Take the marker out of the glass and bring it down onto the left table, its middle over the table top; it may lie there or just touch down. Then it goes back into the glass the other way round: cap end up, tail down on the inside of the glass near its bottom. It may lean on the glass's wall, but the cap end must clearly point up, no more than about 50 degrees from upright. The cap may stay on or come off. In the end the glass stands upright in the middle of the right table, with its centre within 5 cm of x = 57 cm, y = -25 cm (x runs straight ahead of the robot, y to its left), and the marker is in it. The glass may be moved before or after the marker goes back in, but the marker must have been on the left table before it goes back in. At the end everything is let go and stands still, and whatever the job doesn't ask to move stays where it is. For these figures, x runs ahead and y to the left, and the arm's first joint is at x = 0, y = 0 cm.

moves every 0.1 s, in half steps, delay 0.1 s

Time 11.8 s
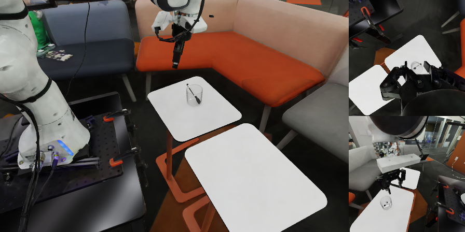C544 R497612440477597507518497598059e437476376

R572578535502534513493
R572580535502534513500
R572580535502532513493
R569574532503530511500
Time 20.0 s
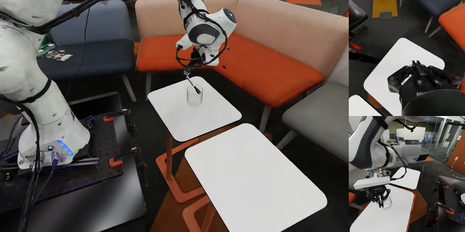C544 R504636462457587523548501587010e462501387

R479422493473508455491
R501434487472514457491
R538464478475524465491
R564492473478530474491
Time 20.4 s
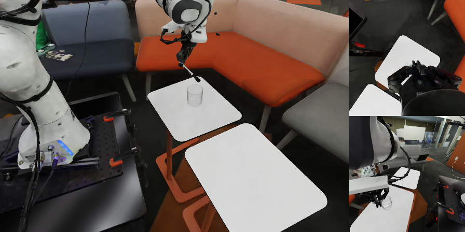C544 R502625462474596513552503585010e451490389

R584518473483534481491
R594534474484536485491
R600542485486536486491
R603546493487536488491
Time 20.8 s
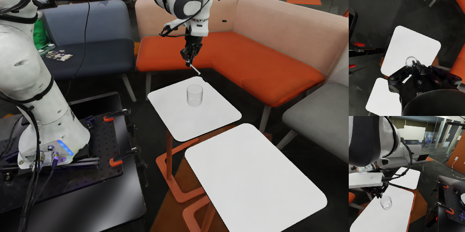C544 R512623456484599506567506574010e448489391

R603550499487534488491
R602552500486534489491
R602552500486534489491
R600552499484534490491
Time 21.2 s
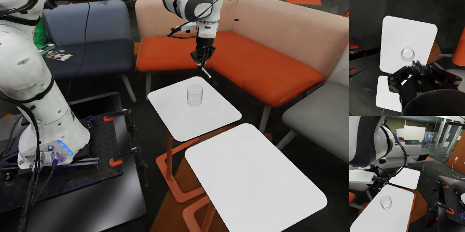C544 R527627453492600502582506557010e452495395

R596560498483536492491
R592568496483536492491
R578588500483536492491
R565602501481536491491
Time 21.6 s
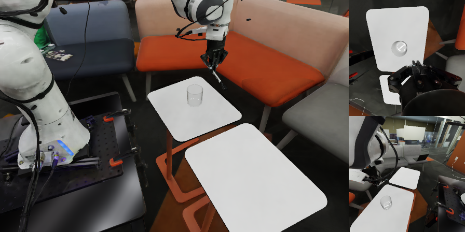C544 R538631450495600496591506542010e455502399

R545616507483534492491
R531622511483530492491
R520626511484528493491
R516624510486526492491
